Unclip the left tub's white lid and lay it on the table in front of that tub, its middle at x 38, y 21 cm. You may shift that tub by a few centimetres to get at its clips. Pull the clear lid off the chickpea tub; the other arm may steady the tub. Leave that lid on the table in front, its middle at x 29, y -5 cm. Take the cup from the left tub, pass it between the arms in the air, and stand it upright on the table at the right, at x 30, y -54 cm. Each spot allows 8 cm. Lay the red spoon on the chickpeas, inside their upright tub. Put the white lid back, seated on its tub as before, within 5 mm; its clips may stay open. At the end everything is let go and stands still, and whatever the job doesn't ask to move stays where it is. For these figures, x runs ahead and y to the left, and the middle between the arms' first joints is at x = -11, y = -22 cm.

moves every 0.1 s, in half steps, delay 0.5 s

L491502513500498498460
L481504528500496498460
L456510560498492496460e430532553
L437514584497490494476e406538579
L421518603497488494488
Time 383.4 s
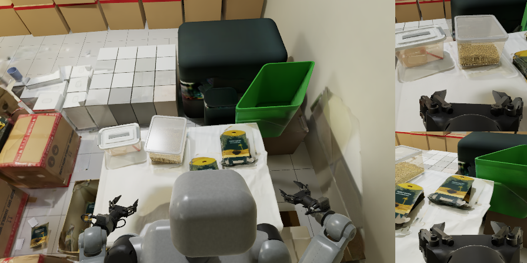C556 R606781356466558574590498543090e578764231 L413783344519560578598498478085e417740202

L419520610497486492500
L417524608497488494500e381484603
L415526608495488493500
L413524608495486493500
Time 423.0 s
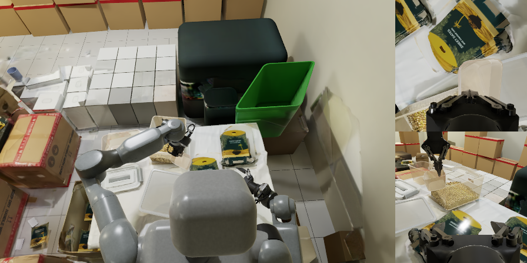C556 R533778371438545564567489574090e584763233 L481783395505600505450507414003e402703346

R487500505 L514502505
R496500502 L506500503
hold
hold
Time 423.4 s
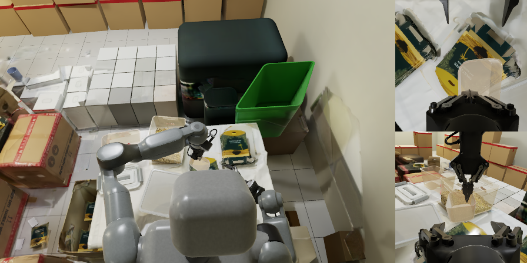C556 R520777373432543560561487578090e585766239 L505785389508600501440506420003e416702353

hold
R491510511
R480520522
R464532535
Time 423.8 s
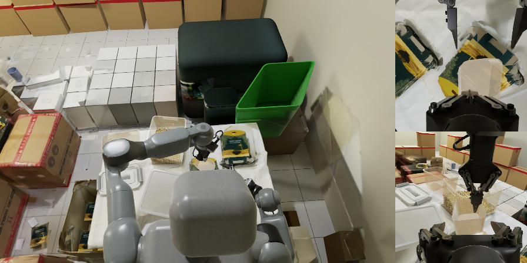C556 R518777374432543559560486579090e585768242 L506785390507600502440506420003e421699355

R455536544
R460528536
R469516525
R485506513502500502460
R493502505502500502460
R498502500500500500460
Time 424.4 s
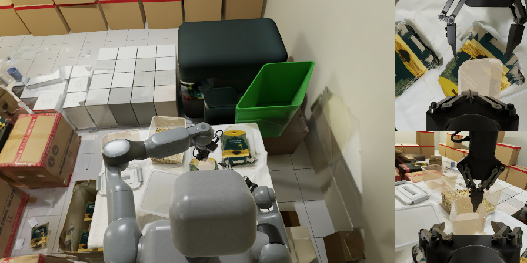C556 R512783381432544559560486579090e584770247 L506785390507600502440506420003e421699355

R498502500500500500460
R498500500500500500471
R498500500500500500477
R498500500500500500477
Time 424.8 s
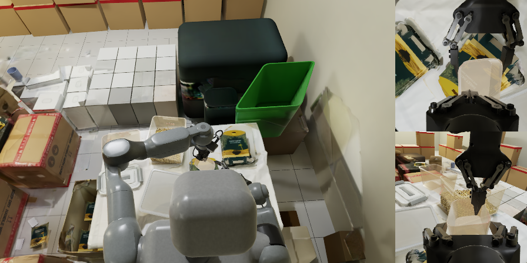C556 R509784383432543560560486579061e582772251 L506785390507600502440506420003e421699355

R498500500500500500477
hold
hold
hold
